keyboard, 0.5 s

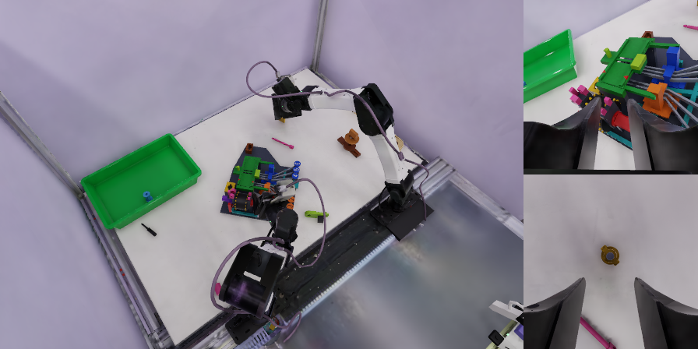R 88 980 952, -15 70 70, 98 0 21, 55. L -11 906 530, -37 3 93, 88 33 34, 33. Camera 1055, 0 83 55, 100 0 0

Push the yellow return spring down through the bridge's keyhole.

R> a7 f24 w22 q1 L> x1
